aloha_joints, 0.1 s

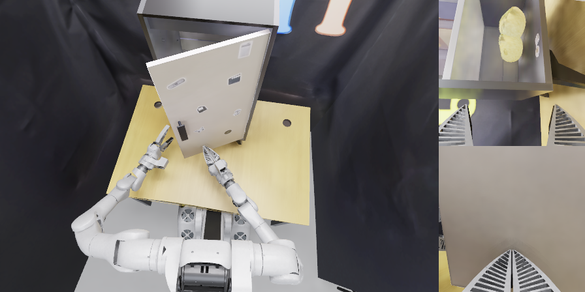R joints -86 -25 -32 -111 12 -4 -3, 506 57 223, 82 55 -18, 56 -83 0, 0. L joints 64 65 50 -84 31 -8 35, 598 265 203, 89 -44 -10, -12 -1 -99, 119. Camera 51 -27 1420, 37 0 -93, 4 -100 1
[1.115, 1.132, 0.864, -1.465, 0.543, -0.141, 0.612, 0.99, -1.502, -0.434, -0.558, -1.941, 0.204, -0.071, -0.047, 0.00]

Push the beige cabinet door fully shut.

[1.115, 1.132, 0.864, -1.465, 0.543, -0.141, 0.612, 1.00, -1.415, -0.358, -0.581, -1.866, 0.194, -0.108, -0.072, 0.00]
